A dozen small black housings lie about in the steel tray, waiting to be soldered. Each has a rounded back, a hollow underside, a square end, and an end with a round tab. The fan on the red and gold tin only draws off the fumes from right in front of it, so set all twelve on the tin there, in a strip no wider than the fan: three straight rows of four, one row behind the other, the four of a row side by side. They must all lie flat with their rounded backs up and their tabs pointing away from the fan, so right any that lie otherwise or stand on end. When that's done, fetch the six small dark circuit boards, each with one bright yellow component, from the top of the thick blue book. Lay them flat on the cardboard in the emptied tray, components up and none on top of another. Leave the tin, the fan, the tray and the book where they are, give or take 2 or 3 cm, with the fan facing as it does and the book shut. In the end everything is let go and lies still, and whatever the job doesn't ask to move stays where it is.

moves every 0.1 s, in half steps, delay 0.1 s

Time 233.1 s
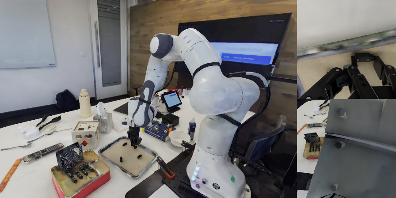C520 R484665453501600500567499425033e527501424

R496476490500496500490
R493476482500492500490
R493480476500492500490
R495488480500492500490
R497496484500492500490
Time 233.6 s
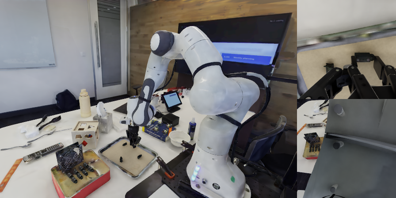C520 R482662450500600499568499427033e527499423

R497504488500492500490
R498508492502492500490
R498512496502492500490
R498516502502494500490
R500518506
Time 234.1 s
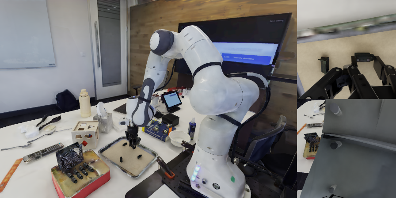C520 R482662447501600499571499429033e526498422

R500520508
R502520508
R500518510
R500516510
R499516512
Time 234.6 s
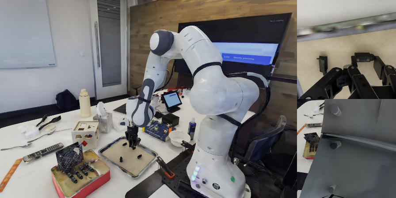C520 R482662447501600499571498429033e526499422

R499516512
R497514512
R494512510
R492508508
R494506506
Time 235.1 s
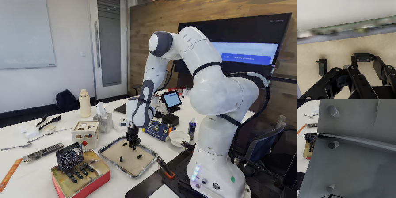C520 R482664448501600500571499430033e525500422

R496502504
hold
hold
hold
R502498498
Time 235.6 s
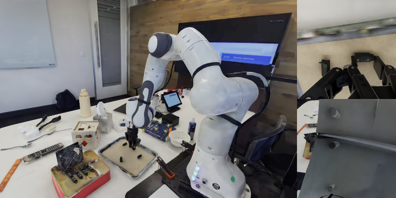C520 R482664449501600500572500430033e525501422

R502498498
R502498498
R502498498
R502498498
R502498498
R502498498
R502498498
R502498498
R502498498
R502498498
R502498498
R502498498500500500517
R502498498500500500517
R502498498500500500517
R502496498500500500510
R500496500
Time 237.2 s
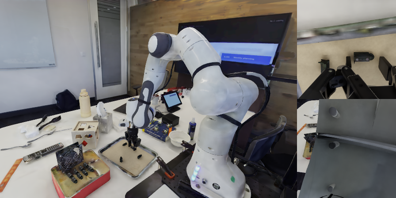C520 R482665448501600500572499430050e525501422

hold
hold
hold
hold
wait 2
R502490498
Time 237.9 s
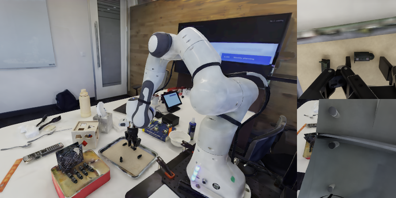C520 R482664449501600500572500430050e525500422

R502482498
R502472498500508500500
R500464498498516500500
R500470498498532500500
R498478494498546500500
R498488492498554498483
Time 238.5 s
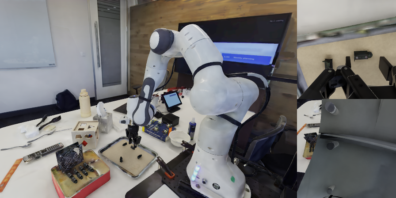C520 R482659450500600501564501423050e526497421

R496494490498556498483
R494496492498556498487
R496498494498558500500
R498498498500558500500
R498498500500558498500
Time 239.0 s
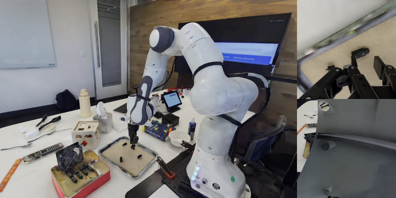C520 R482658449500600499536499407033e525495419

R498498500500558498500
R496498500500558498500
R496498500502558498500
R498500500502558498500
R498500500502558498500
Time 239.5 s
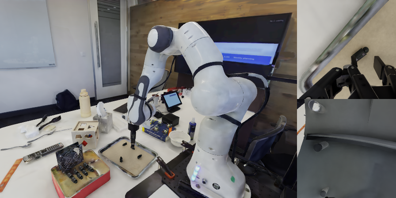C520 R482658449500600499502499400033e523494418

R498500500500558498500
R498500500500558500500
R498500502500558500500
R500500500500558498500
R500502500500558498500
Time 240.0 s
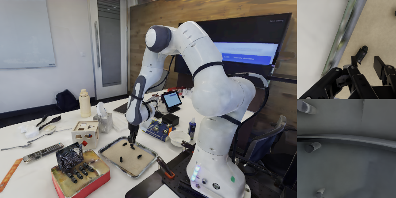C520 R482658450499600499469499405033e521494416

R498502498502558498500
R496502498502558498500
R498502498500558498500
R498502498500558498500
R498502498500542498500
